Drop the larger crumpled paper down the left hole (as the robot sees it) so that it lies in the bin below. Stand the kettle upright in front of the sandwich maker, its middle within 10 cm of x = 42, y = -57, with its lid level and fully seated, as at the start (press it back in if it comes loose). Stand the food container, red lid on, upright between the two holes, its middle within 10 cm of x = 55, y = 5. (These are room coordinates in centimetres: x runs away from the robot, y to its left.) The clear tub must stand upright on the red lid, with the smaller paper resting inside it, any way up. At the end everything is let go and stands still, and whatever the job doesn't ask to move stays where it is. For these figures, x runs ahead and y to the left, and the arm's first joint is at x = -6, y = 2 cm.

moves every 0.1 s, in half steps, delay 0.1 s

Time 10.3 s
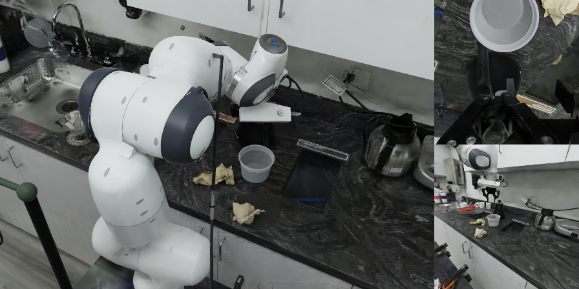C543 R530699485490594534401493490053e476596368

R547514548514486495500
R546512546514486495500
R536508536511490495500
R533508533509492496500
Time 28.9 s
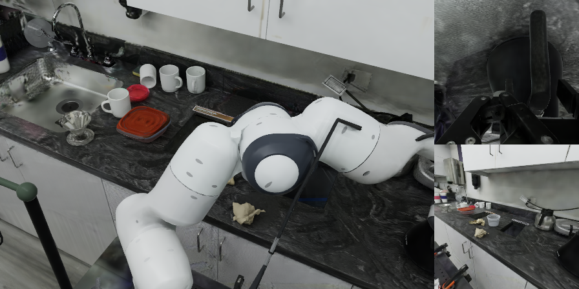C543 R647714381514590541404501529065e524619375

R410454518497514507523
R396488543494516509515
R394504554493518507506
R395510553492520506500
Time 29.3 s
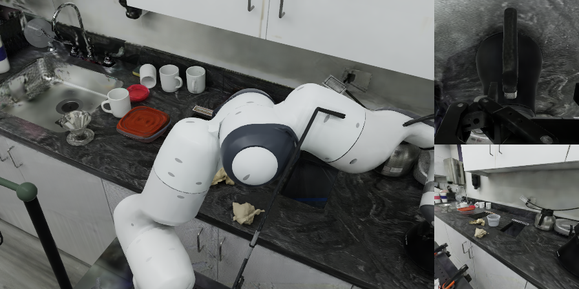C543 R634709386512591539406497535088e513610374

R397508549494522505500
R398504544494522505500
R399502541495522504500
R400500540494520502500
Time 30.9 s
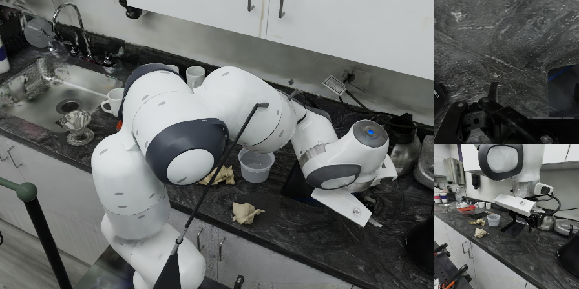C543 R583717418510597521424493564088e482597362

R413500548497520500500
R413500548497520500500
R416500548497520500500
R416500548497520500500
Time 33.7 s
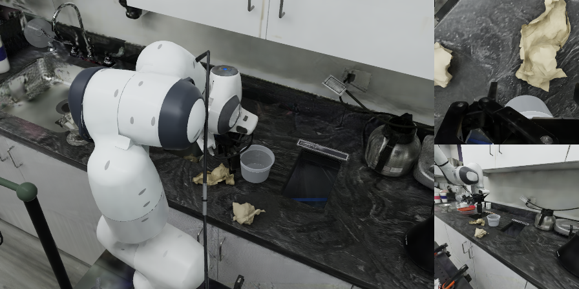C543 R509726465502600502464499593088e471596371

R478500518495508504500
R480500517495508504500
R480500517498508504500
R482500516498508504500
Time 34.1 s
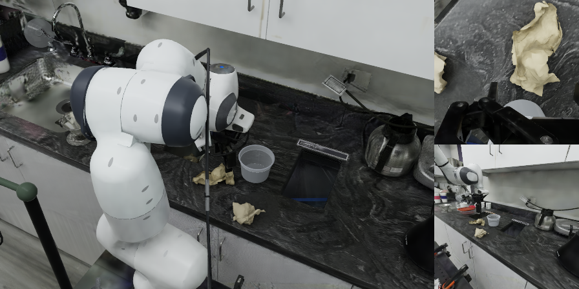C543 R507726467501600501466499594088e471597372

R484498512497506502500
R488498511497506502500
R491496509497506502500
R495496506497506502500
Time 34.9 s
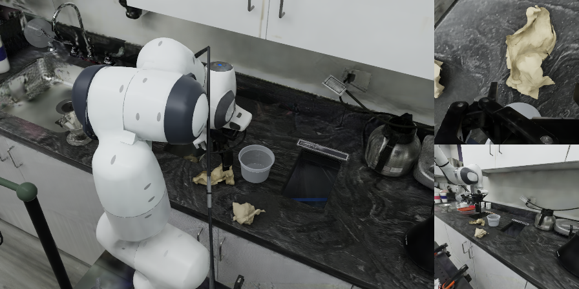C543 R505726468501600500468501595088e472597374

hold
hold
hold
hold
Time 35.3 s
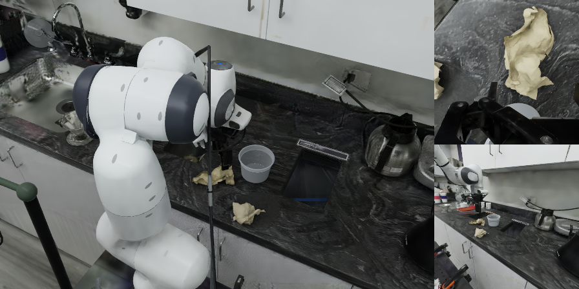C543 R505726468500600499469501595088e472597375

hold
R499530498501498502500
R499560498501496502500
R500570500
R501570502
R504560502505496496500
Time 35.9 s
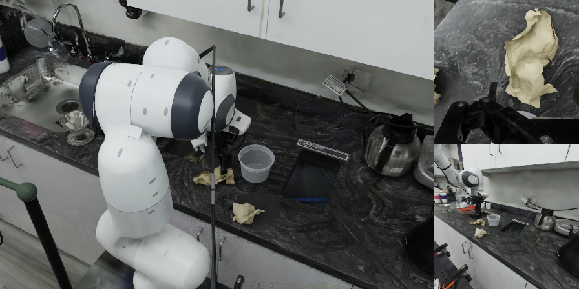C543 R504733468498600498469502595088e474598378

R507550503505496496500
R510550500505496494500
R509554499505496494500
R510548497505496494500
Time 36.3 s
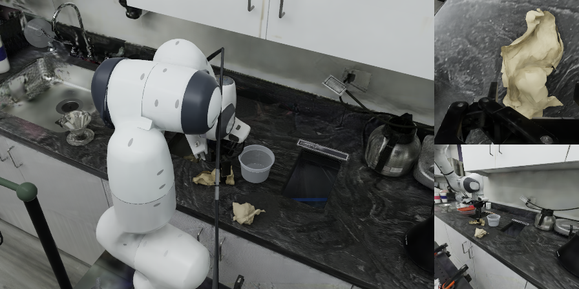C543 R504741468498600498468501595088e478600384

R510538497504496495500
R512526499504498495500
R513516498505498494500
R514510499505498494500
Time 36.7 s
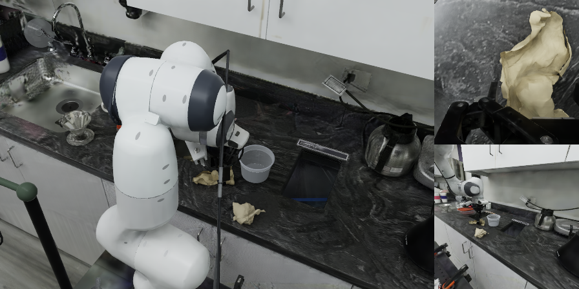C543 R503745468497600498468501595088e479601386

R514506499505498494500
R514506499505498494500
R514506499505496494500
R516506498505496494500
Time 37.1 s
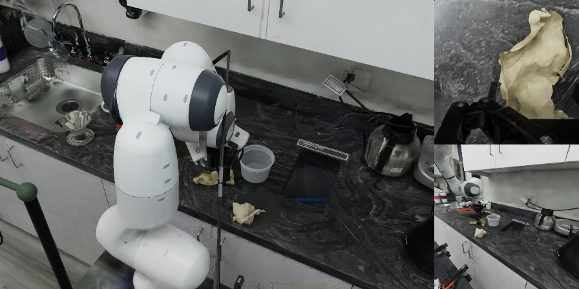C543 R504745469498600499468501595088e480601387

R512506496504498495500
R508504494502500496460
R502502496500500497460
R500500497500500500460
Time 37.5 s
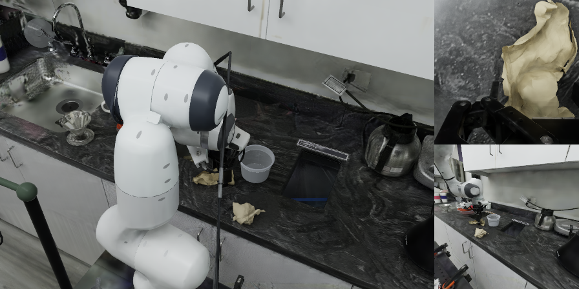C543 R505746468500600500467500595075e480601387

R500498500500500500460
R500498500500500500460
R499498498500500500460
R499498498500500500460
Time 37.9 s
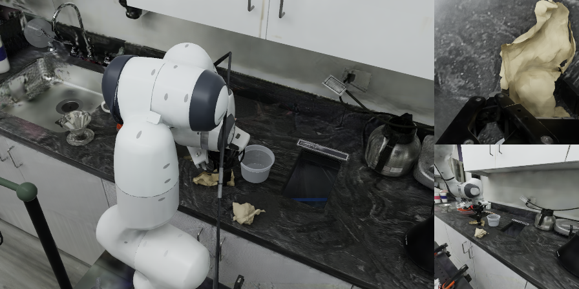C543 R505746468500600500467500594063e480601387

R499498498500500500460
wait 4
R499470498
R499442498
R498418497
R496400495
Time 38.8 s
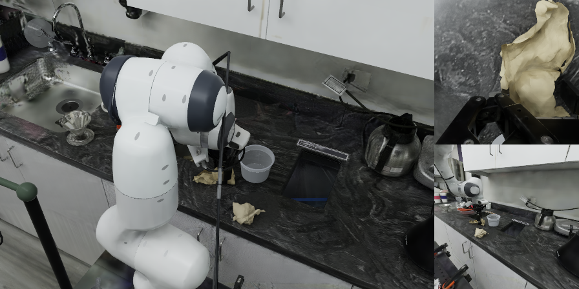C543 R506741468502600501468500595063e477599383

R492420496
R489446498
R487474499496496505490
R486492498497496507490
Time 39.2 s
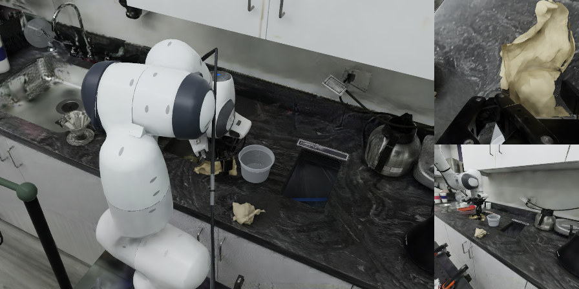C543 R506732468502600501468500595063e474598377

R491498501497496507490
R495498504
R499498506
R500498507
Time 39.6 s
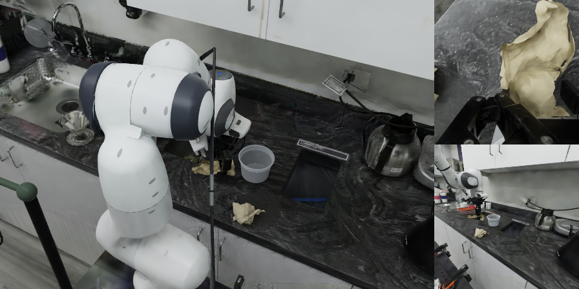C543 R505732467500600500467500594063e474598377

R502500506
R502502503
R501504502
R501504502
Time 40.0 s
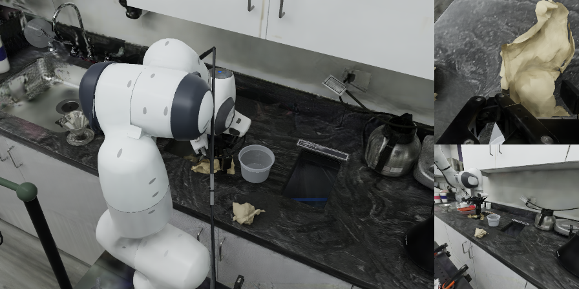C543 R505732468500600500467500594063e474598377

R503504500
R503504500
hold
hold
hold
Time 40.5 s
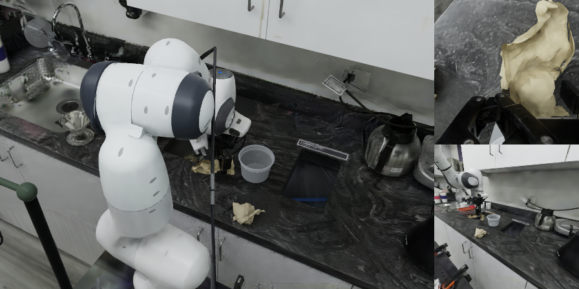C543 R505732468499600500467500594063e474598377

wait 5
R488500528502488499490
R477500556502478499490
R468502579500468500490
R465506592499464498490
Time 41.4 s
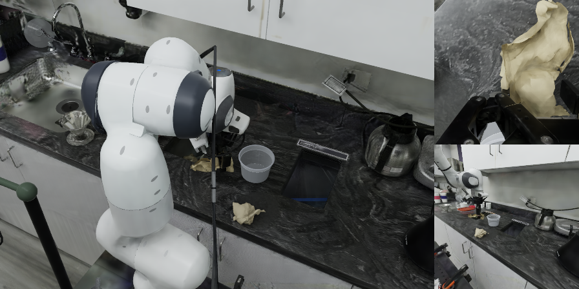C543 R502731475499600502458498591063e475599381

R466510596496462498490
R467512595496460498490
R469512597496460498490
R470510595495460496490
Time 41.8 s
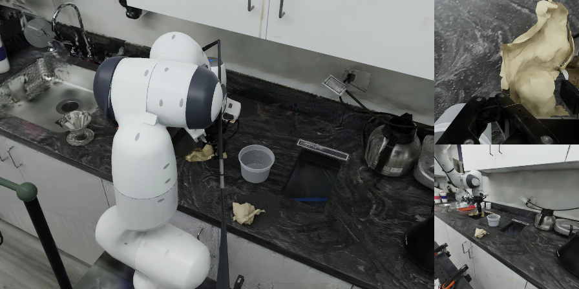C543 R496732489498600502441497581063e478602390

R470510595495460496490
R469510597496460495490
R469510597496460495490
R469512597496458495490
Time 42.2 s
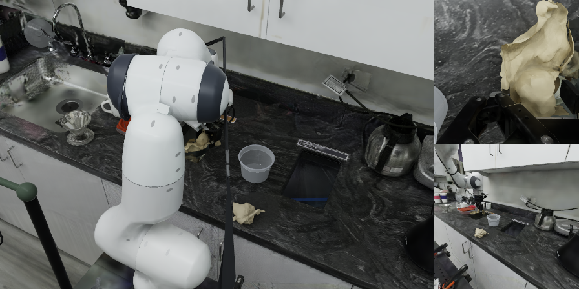C543 R491732501498600502429497570063e481606398

R471512590496460495490
R474512588496462495490
R477520581496464495490
R480526571496466495490
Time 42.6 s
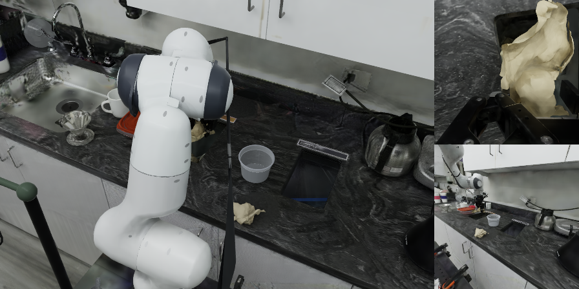C543 R486733513498600502417497555062e483611406

R485526555496472495490
R491534539495482494490
R496536525497490492490
R497536517497494492490
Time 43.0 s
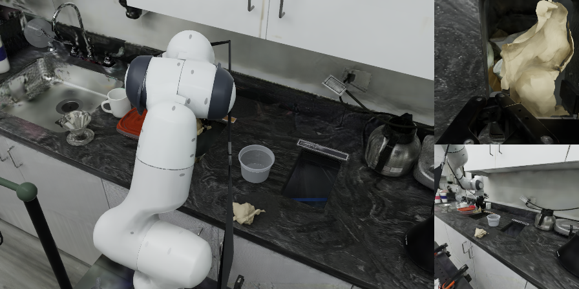C543 R484736520497600501412497547062e484616412

R499534513497496492490
R501528512500496493490
R503524510500498493490
R503524508500498493490
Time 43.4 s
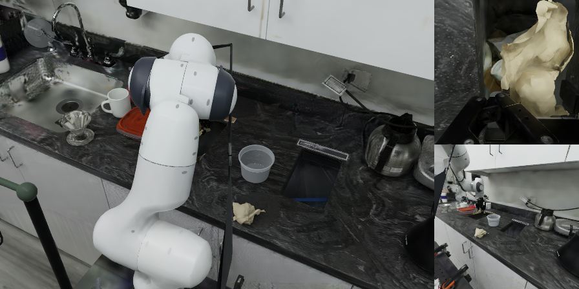C543 R483740521496600500411497546062e485619415

R503524508501498492490
R503524508501498492490
R504520509501498492490
R504514509503498490490
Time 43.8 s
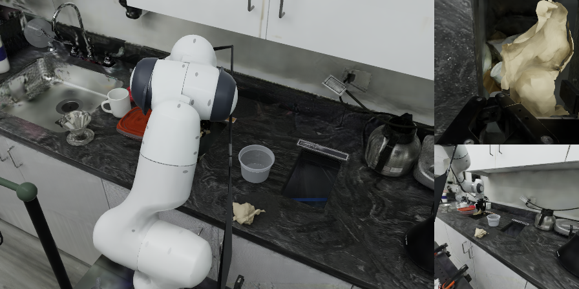C543 R483742520496600499411497546062e485620416

R505510511503498490490
R504508509503498490490
R506508508503498490490
R506508508503498490490
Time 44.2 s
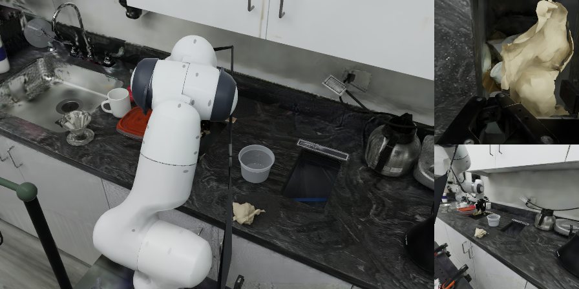C543 R483743521497600499411498545062e485620416

R503508508503500493490
R501506504
hold
hold
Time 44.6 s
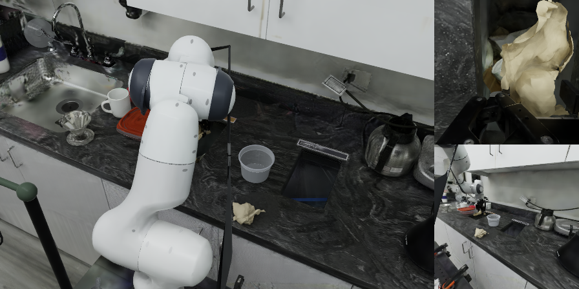C543 R484744522500600500411500545062e484621417

hold
hold
hold
R499498498500500500526
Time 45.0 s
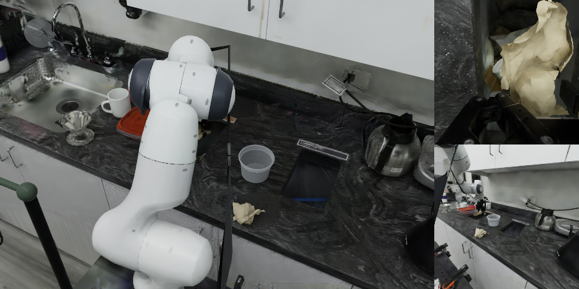C543 R484744522500600500411500545062e484621417

R499498498500500500526
R499498498500500500526
R499498498500500500519
R499498498500500500511
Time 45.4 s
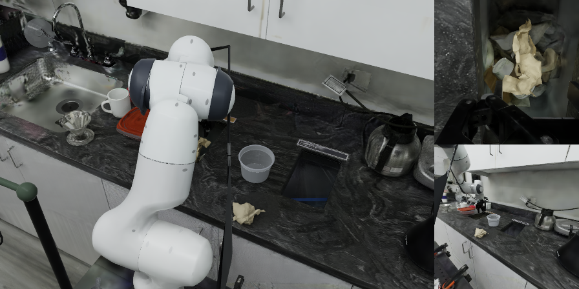C543 R484744522500600500411500545087e484621417

hold
hold
hold
hold
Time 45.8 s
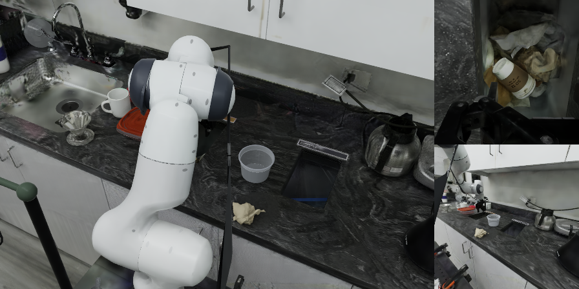C543 R484744522500600500411500545088e484621417

hold
hold
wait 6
R497460502504498499500
R492422506509498499500
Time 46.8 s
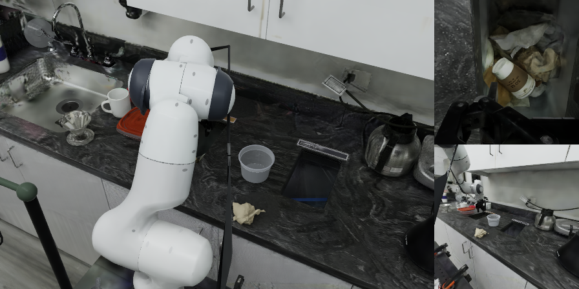C543 R484742522500600501411500545088e483619416

R471412521513496498500
R451420528514496499500
R456452517510498500500
R445480523507498500500
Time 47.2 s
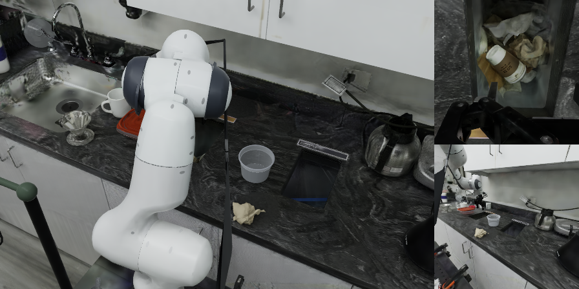C543 R479730527501600508410498543088e481617413

R437496533507498500500
R430500546508498501500
R423500558510498500500
R423502568510498500500
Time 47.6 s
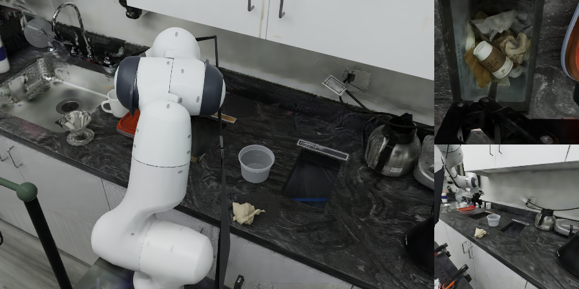C543 R467727532502599513409496542088e478617414

R424506572512498499500
R428508574510498500500
R429510576510498500500
R437510573510500500500
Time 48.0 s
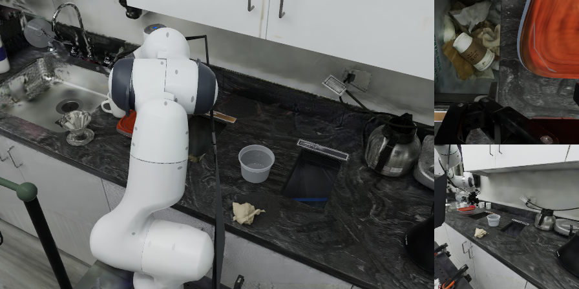C543 R456726539501598518409494540088e474619417

R445510567509500499500
R454512560509500499500
R471512545
R479514540
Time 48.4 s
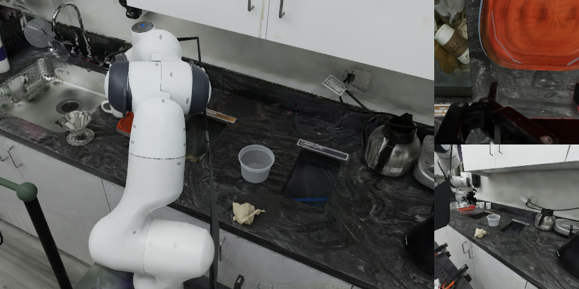C543 R447725546502597522409492540088e471623421

R484512536
R485512533504500499500
R485514531
R485514528
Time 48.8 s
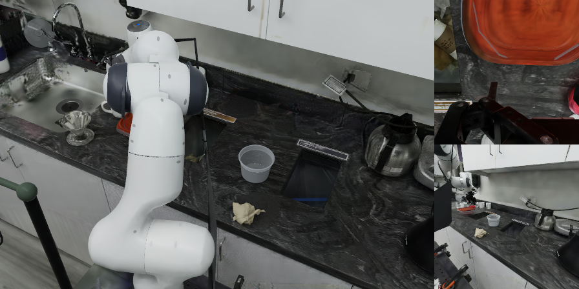C543 R444725549501597524409491540088e470625423

R485514528
R485514528
R487514527502500499500
R492514520
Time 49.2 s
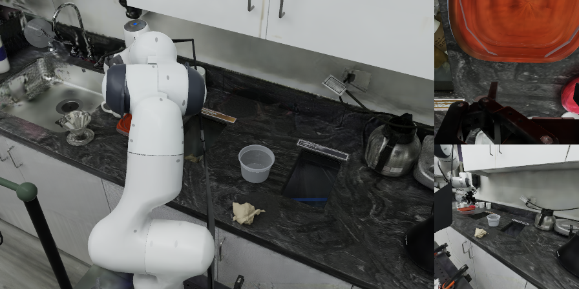C543 R442725551501597525409491539088e469626424

R499516516
R502516513
R504516512
R503514510
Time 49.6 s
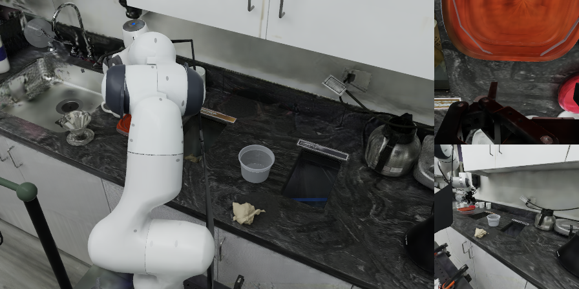C543 R442725551501597526409491539088e468627424

R503514510
R501514509
R500510507
R501506504
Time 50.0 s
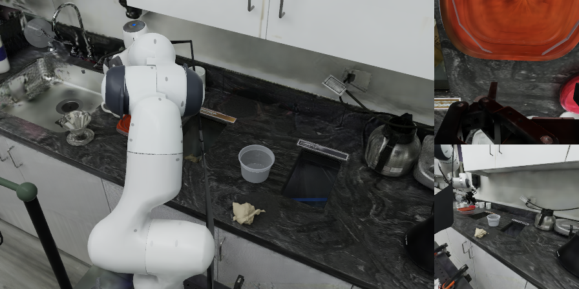C543 R442727552502597526409491539088e468628425

hold
hold
R500496497
R499496496
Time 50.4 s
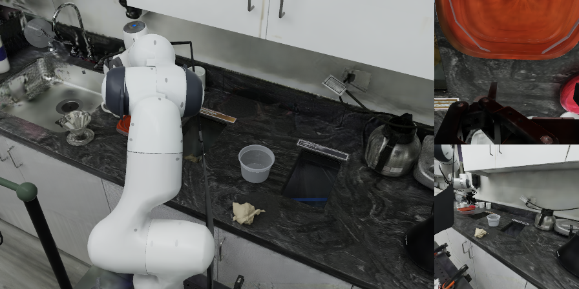C543 R442727553502597526409491540088e468629426

R501498494
R501498494
R501498494
R501498494
R501498494
R504518495499496498500
R504536495499492498500
R504554495499492498500
R503568498500494500500
R501560502
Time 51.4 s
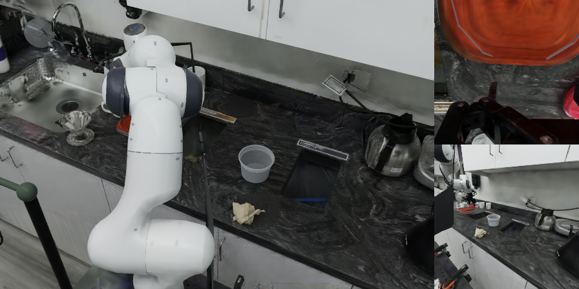C543 R443732552503597523408493539088e468630427

R500548507504496502500
R497530510506496501500
R497518510506496501500
R495510504506496501500
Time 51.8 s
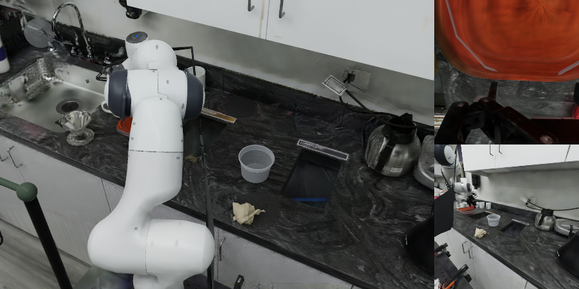C543 R443737551503597523408494538088e468632428

R493506497507496503500
R472506485507480503500
R456506473504464502500
R442502458504450502500
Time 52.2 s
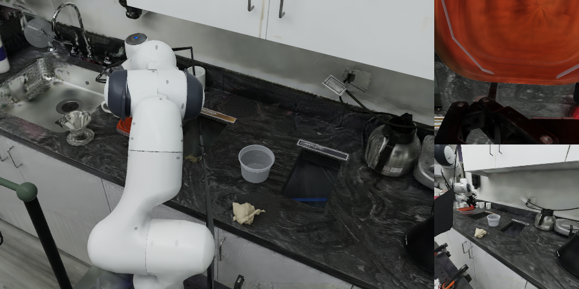C543 R439739550500597523405493529088e468632428

R437498447502444503500
R443494438502442503500
R449492433502440503500
R457492427502440503500
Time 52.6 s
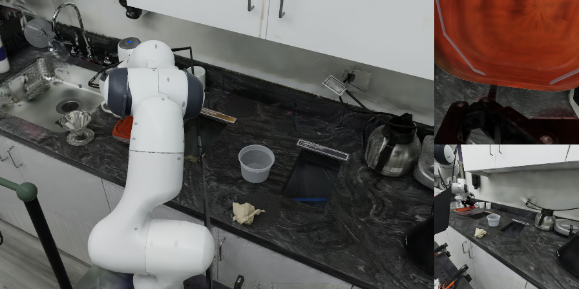C543 R430739544495598521400493506088e469630426

R459492423502440503500
R466492419504440505500
R469490416504440505500
R476490412504440505500
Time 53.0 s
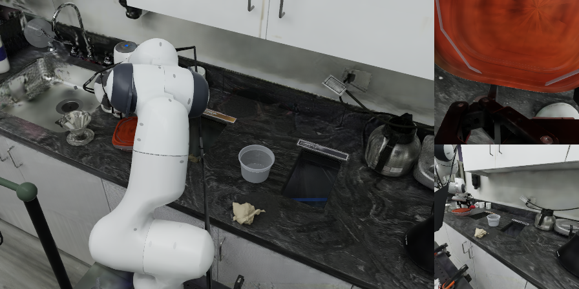C543 R423739533488598517404493473088e473625423

R482490410502442503500
R488490408502442503500
R492488407502444506500
R498488405502444506500
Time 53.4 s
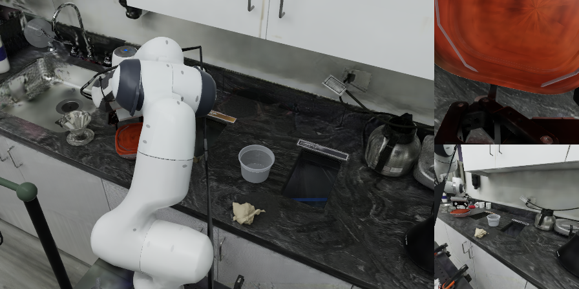C543 R421740523485598512414493449088e476622419

R504488406502444506500
R511488409504446505500
R516488409504446505500
R522486410502446503500
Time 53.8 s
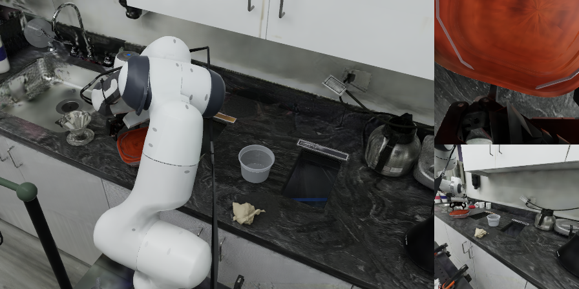C543 R422740510481598505432491427088e481618415

R527486411504448502500
R536486413504448502500
R541488414503448500500
R548488416503448500500
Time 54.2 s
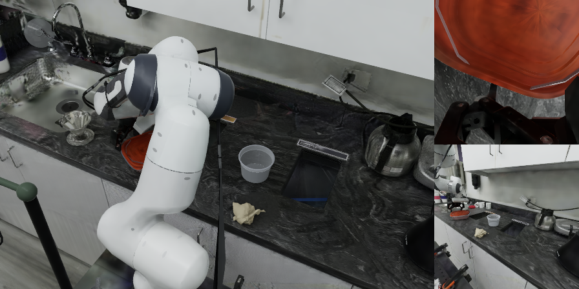C543 R425740499480598500454491411088e485614409

R553488420502450499500
R555486429502452499500
R556486435502454499500
R553486444503460500500
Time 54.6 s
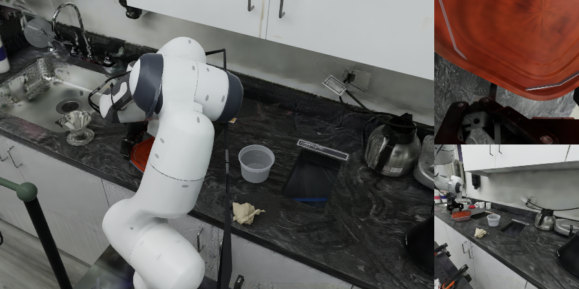C543 R433740489481598494478490403088e489611403

R548488453503466500500
R541488461503472500500
R527488473503480500500
R522488479504484499500
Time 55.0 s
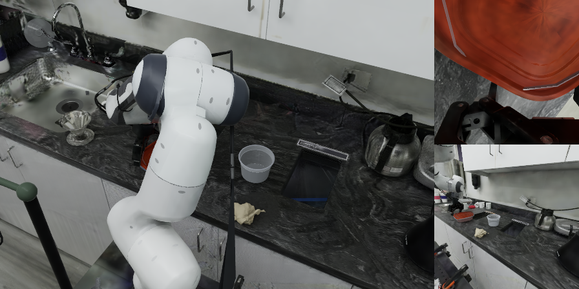C543 R439740484482598491493490401088e491609399

R520488483504486499500
R521488485504486499500
R522488486503488500500
R522488486503488500500
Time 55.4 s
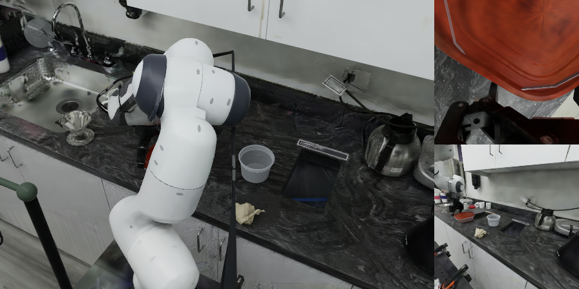C543 R442740481483598490501490401088e491608397

R521488488503488500500
R517488490503490500500
R513488493503494500500
R508488497
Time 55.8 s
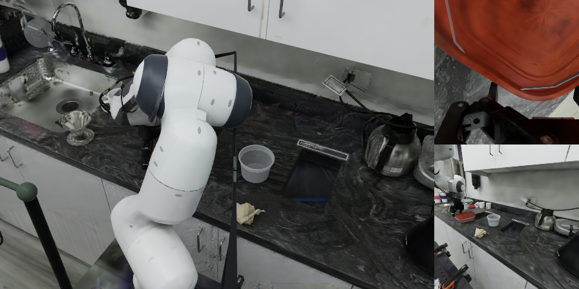C543 R444740480484598489505489401088e492608396

R505488496
R503488498
R503488498
R504490499
